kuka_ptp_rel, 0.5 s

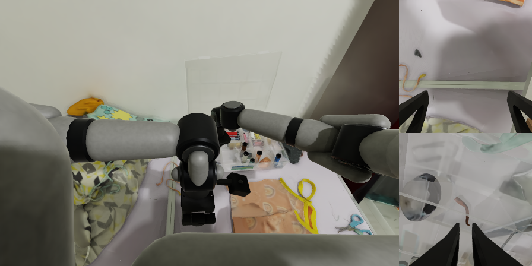R joints -44 11 -62 -74 -37 26 -75, 535 3 38, 0 0 -100, 91 42 0, 13. L joints -52 45 -79 -140 45 87 -1, 273 63 142, 0 0 -100, -100 -7 0, 84. Torso joints 587. Base. Camera 65 61 607, 70 0 -72, 1 -100 1

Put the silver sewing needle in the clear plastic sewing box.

R: PTP_REL {A1 -0.23, A2 1.52, A3 -0.30, A4 -4.53, A5 1.43, A6 1.54, A7 -1.28}
R: GRIP(13.9)
